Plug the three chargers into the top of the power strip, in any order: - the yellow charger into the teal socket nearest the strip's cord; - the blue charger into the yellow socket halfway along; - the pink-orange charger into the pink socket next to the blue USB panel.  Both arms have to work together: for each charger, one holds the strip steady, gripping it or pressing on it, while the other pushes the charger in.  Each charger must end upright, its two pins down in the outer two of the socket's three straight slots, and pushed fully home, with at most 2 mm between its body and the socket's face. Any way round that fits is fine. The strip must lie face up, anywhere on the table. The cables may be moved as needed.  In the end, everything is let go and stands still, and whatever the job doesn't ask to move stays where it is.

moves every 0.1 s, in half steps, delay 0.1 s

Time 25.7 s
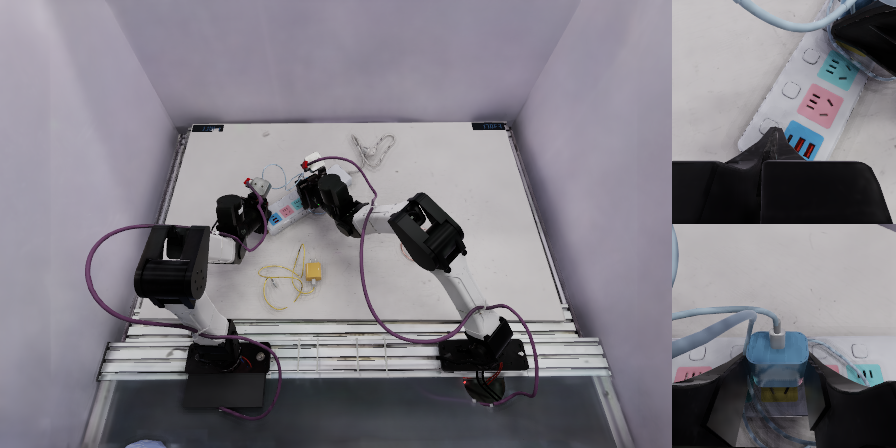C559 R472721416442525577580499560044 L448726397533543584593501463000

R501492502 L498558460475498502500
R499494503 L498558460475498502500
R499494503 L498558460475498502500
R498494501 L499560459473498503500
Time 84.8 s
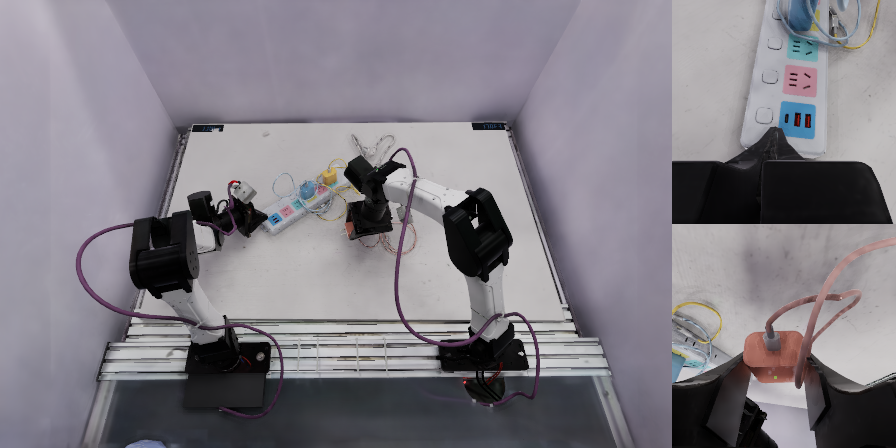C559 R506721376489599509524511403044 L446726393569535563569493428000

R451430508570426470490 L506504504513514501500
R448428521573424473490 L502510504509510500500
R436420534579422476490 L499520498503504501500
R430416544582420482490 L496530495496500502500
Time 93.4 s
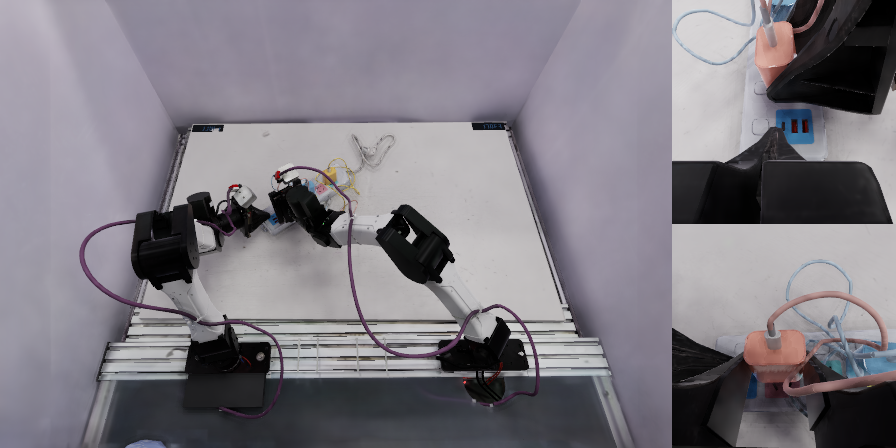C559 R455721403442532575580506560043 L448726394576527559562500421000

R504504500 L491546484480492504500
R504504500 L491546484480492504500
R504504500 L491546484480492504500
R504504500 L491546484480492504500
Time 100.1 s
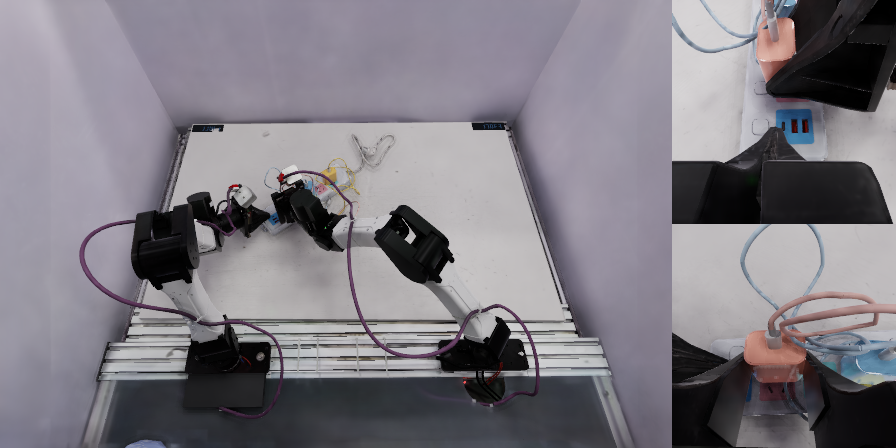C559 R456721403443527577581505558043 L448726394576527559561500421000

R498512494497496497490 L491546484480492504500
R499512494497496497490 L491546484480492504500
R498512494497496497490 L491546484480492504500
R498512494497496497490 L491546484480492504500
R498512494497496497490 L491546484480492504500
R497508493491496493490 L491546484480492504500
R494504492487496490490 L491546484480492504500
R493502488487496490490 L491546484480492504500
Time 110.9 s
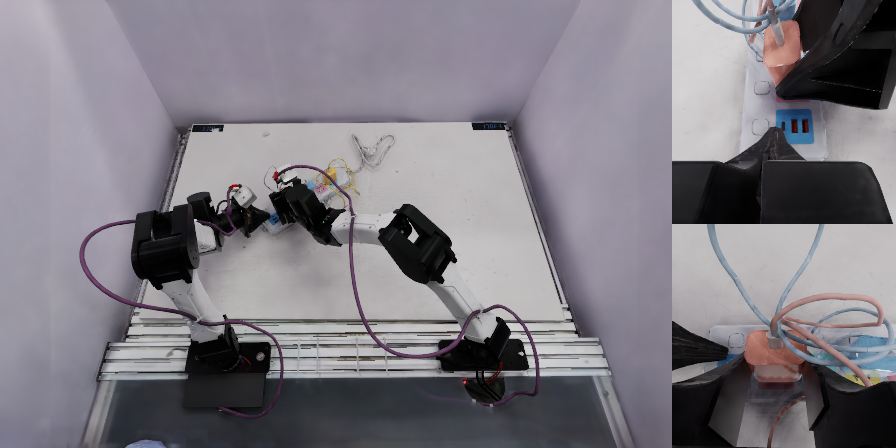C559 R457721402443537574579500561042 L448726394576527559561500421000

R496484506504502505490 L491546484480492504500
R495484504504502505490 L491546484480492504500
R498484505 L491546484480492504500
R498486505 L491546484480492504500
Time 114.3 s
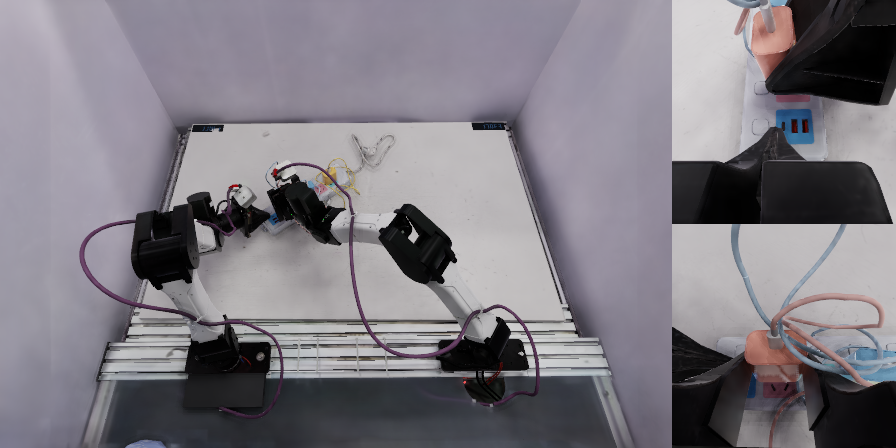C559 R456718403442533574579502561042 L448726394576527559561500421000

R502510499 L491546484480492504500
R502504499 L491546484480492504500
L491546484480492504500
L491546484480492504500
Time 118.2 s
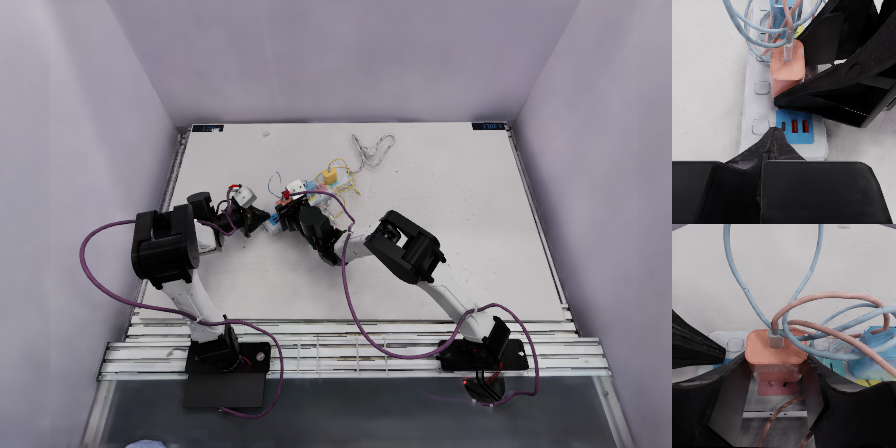C559 R457724402440511579580501560042 L448726394576527559561500421000

R631842399428496405490 L491546484481492506500
R626832404429496407490 L491546484481492506500
R595772428440496422490 L491546484480492504500
R565712450451496438490 L491546484481492506500
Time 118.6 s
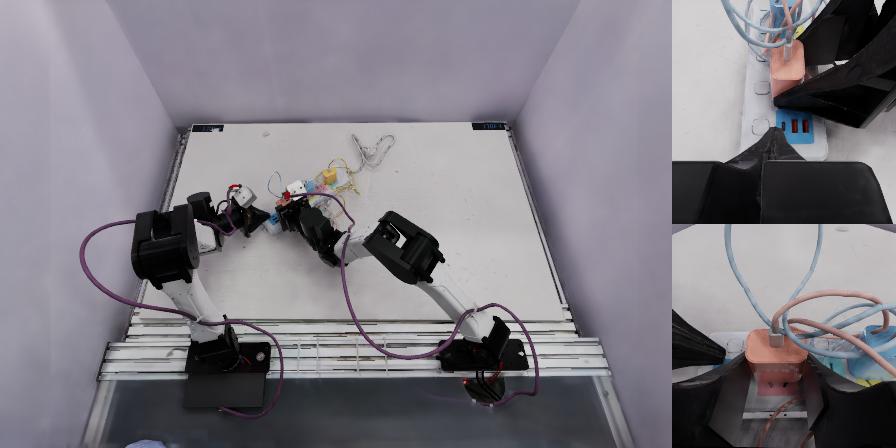C559 R457724402440510580580501560042 L448726394576527559561500421000

R542648466462496453490 L491546484481492506500
R521586484473496468490 L491546484481492506500
R508540494480496480490 L491546484481492506500
R496492502489498490490 L491546484481492506500
R496494502489498490490 L491546484480492504500
R498500501489498490490 L491546484480492504500
R498500501490496491490 L491546484480492504500
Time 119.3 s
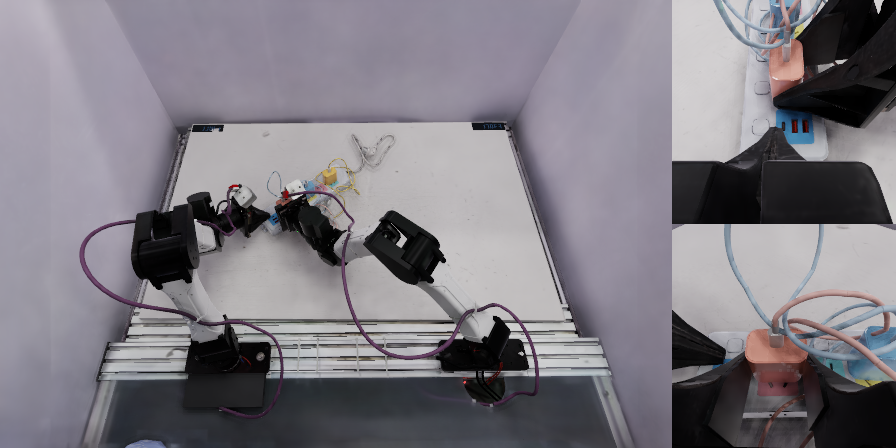C559 R457724402440512579580500560042 L448726394576527559561500421000

R498498501491496493490 L491546484481492506500
R498498501491496493490 L491546484481492506500
R498498501491498493490 L491546484480492504500
R498498501491498493490 L491546484480492504500
R498498501491498493490 L491546484481492506500
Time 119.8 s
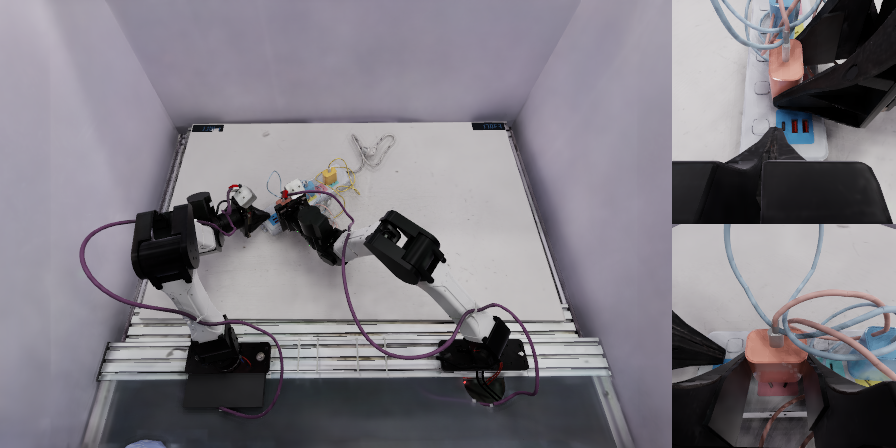C559 R456724402441513579580500560042 L448726394576527559561500421000

R500500500493498494490 L491546484481492506500
R499500498495496498490 L491546484480492504500
R498500496 L491546484481492506500
R498500494 L491546484481492506500
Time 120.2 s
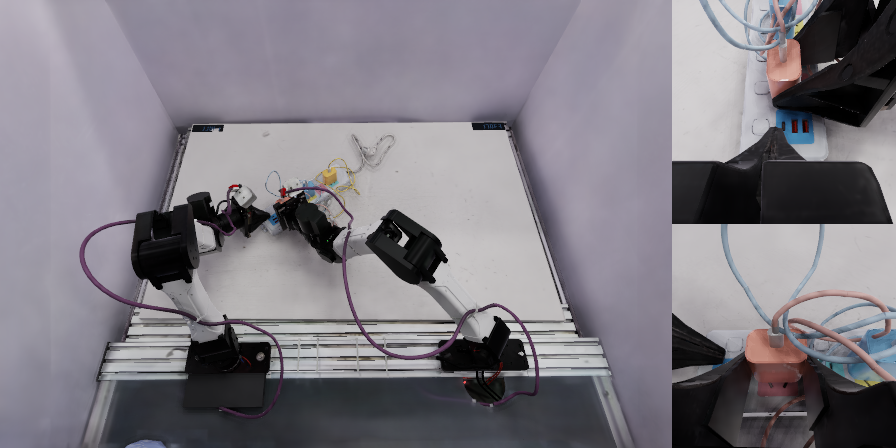C559 R456725402441517579580500560042 L448726394576527559561500421000

R498500496 L491546484480492504500
L491546484480492504500
L491546484481492506500
L491546484481492506500
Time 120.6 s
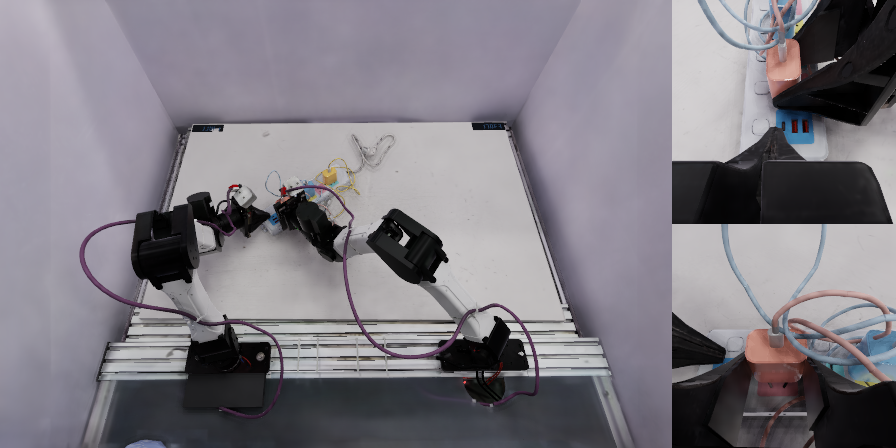C559 R456725402440517578579500561042 L448726394576527559561500421000

R500498500500500500514 L491546484481492506525
R500498500500502500514 L491546484480492504525
R500498500500502500513 L493546483480492504521
R503498503 L499546477477494501500
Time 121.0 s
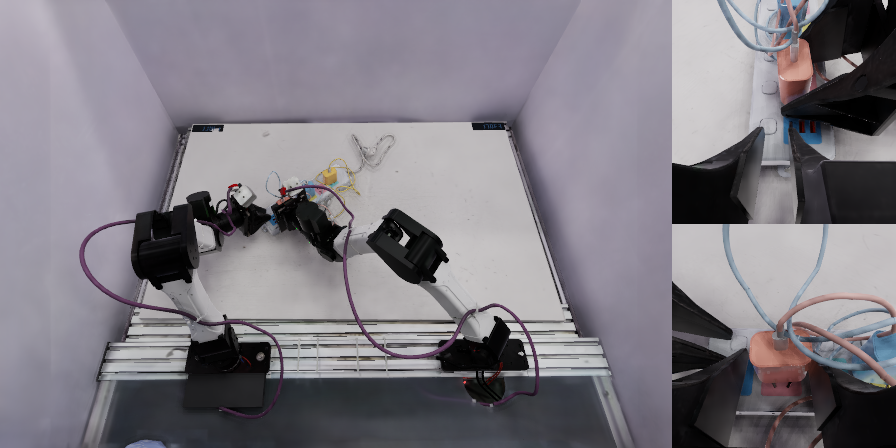C559 R456725401438518577578501563054 L447726395575527561563502422023

R504498505 L498546475477496501500
R504498505 L498546475477496501500
R504498505 L496546476477496501500
R521492482 L500546474477496501500
R536484462 L498546475477496501500
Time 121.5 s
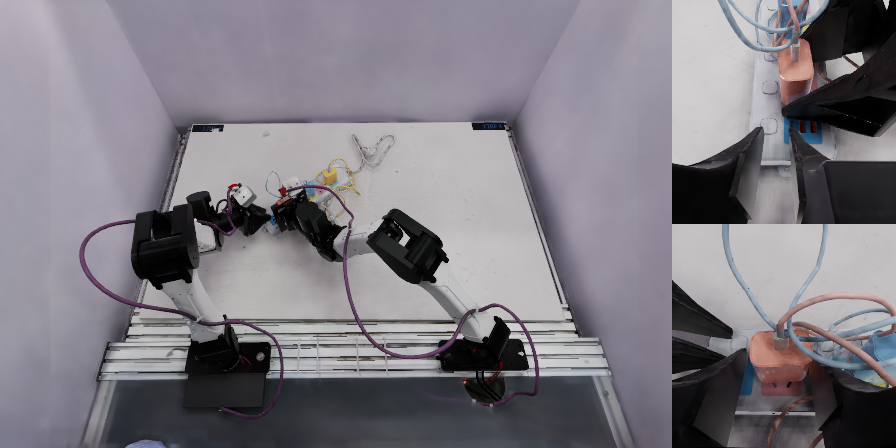C559 R456725401438518577578501562055 L447726395574527561563503422023

R562456427492502491500 L487526466477496501500
R573424407483500486500 L475506457477496501500
R561390415462500473500 L453466438476496500500
R545372433446500462500 L433424427482496499500
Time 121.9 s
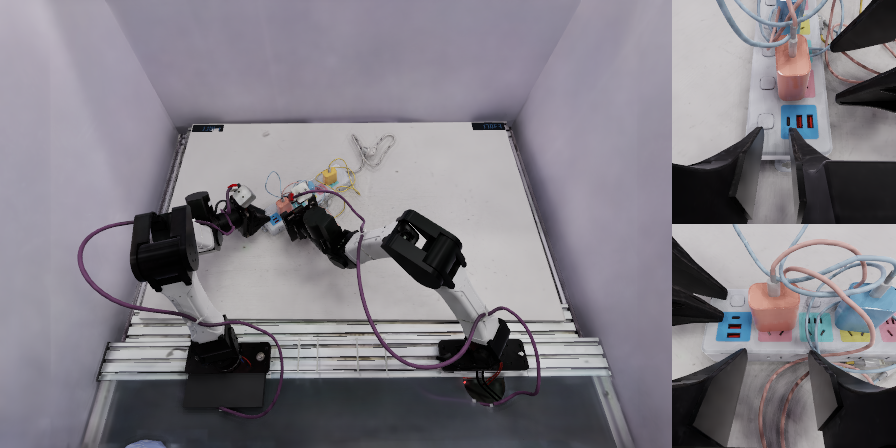C559 R466720391442529576579498561055 L445726393574530560563499423024

R533392451431500447500 L426386425489498500500
R534432453417498434500 L432350434504506500500
R557474431413496426500 L450346450513512501500
R578496409409494422500 L463360455514514498500
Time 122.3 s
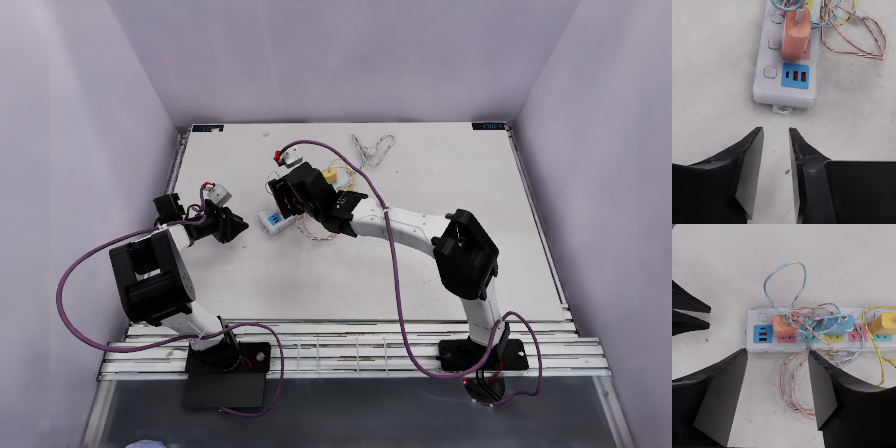C559 R465689387446547569579502561055 L432714383569539562569491429024

R594512400424496431500 L483398457511514495500
R601508397439496446500 L494416466511514495500
R595512408456498458500 L502430480515512495500
R567518429470498472500 L505438496519510498500
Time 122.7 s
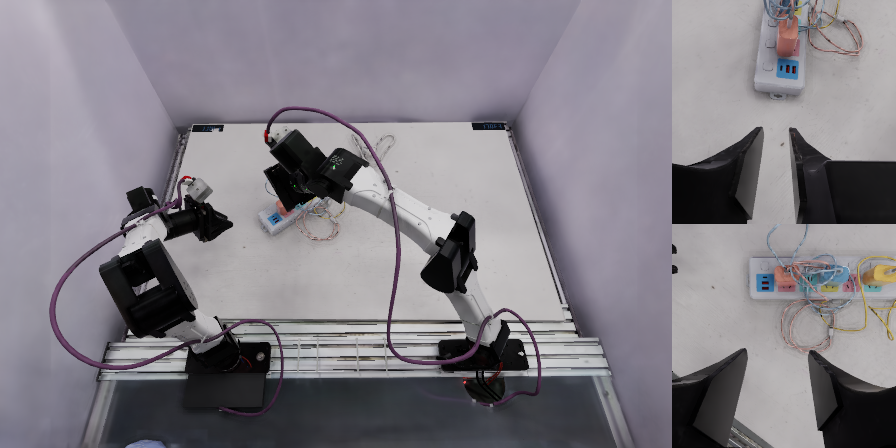C559 R473680378459575553579499561055 L427705376571540558567487427024

R538510457483498486500 L502444506522508499500
R512492477493498499500 L499444513524506500500
R497484488496498506500 L497442519527506501500
R492486492499496507500 L496442521527504501500
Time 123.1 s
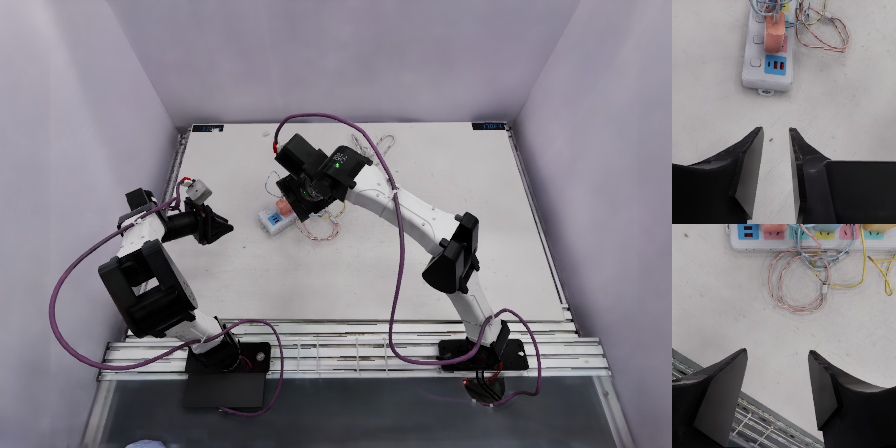C559 R481683372469583546579496561055 L428704374572541556566484426024

R491492493498496505500 L495448519525504502500
R489492494498496505500 L498462512520502500500
R489492496498496505500 L499478507513502501500
R490492498 L500492504
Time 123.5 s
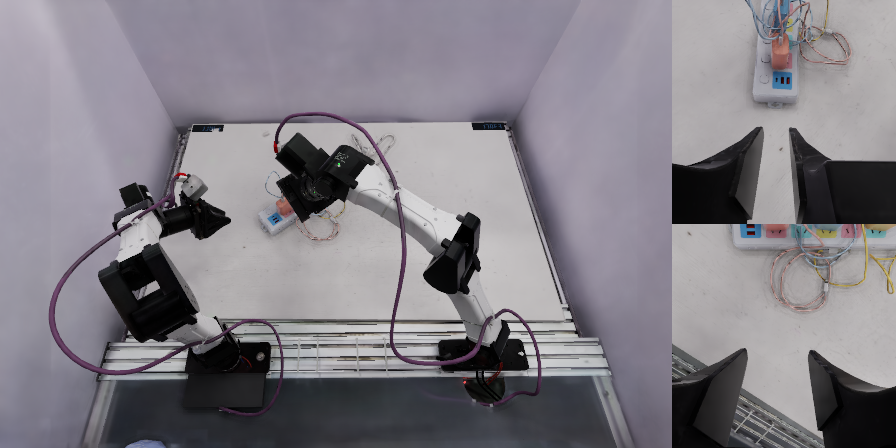C559 R482683371469584545579497561055 L428698376573536558565492424024

R493492499 L499502503
R496496500 L497504503
L498506501
L498506501
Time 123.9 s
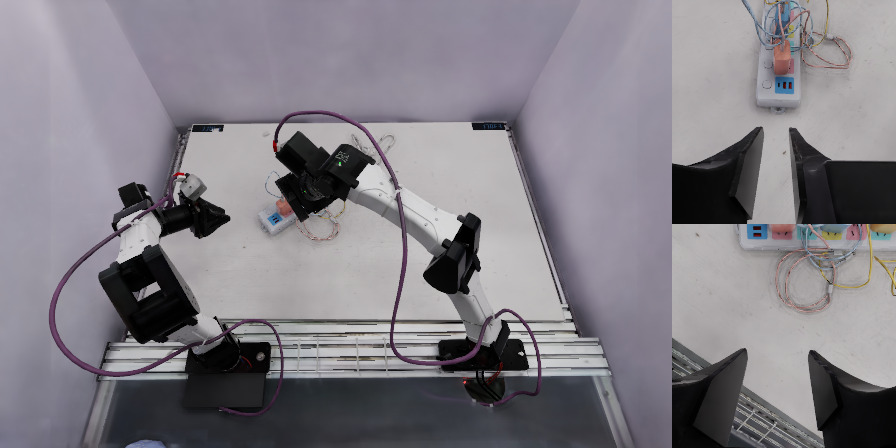C559 R481682371466583544578499562055 L428696377573533559564495423024

L499506498
L499506498
L499506498
L499506498
L499506498
L499506498
L499506498
L499506498
L499506498
L499506498
L501504497
L501504497
hold
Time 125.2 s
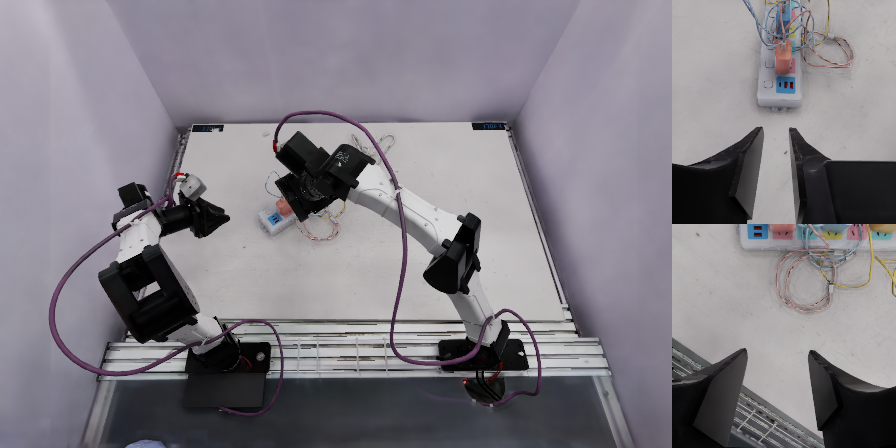C559 R481682371466583544578499562055 L427697377573533559564495423024

hold
hold
hold
hold
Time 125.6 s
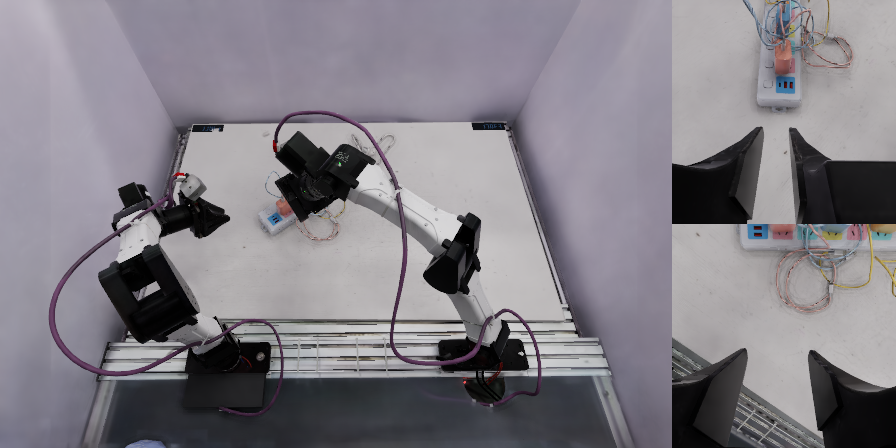C559 R481682371466583544578499562055 L427697377573533559564495423024

hold
hold
hold
hold
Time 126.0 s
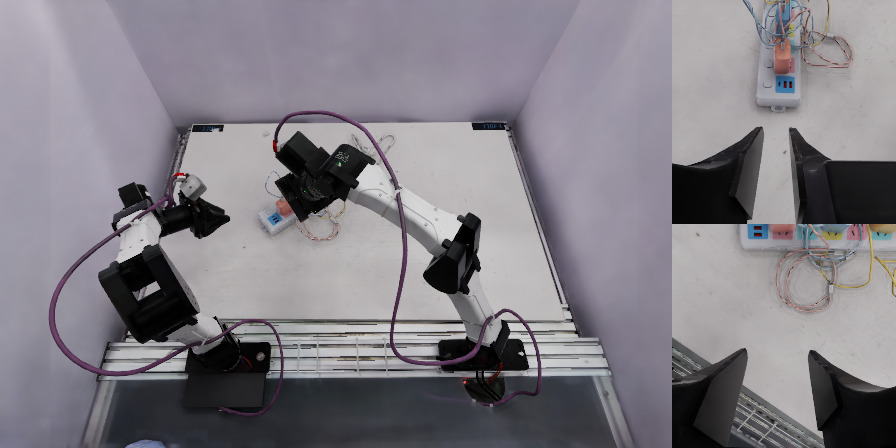C559 R481682371466583544578499562055 L427697377573534559564495424024

hold
hold
hold
hold
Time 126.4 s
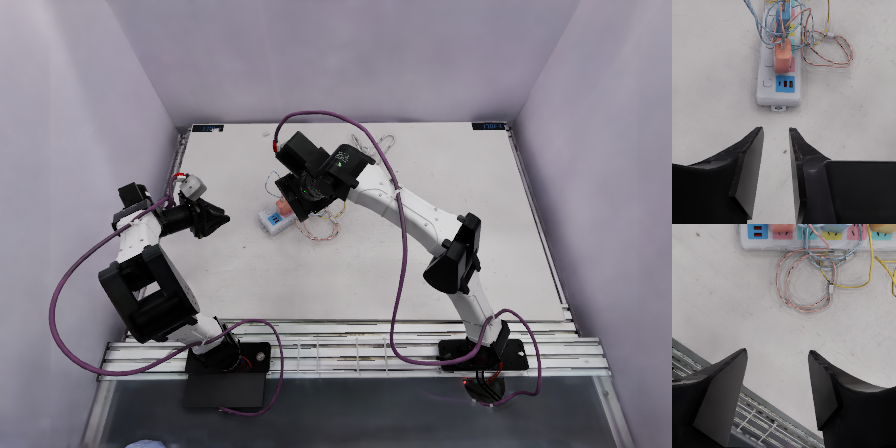C559 R481682371466583544578499562055 L427697377573534559564495424024

done
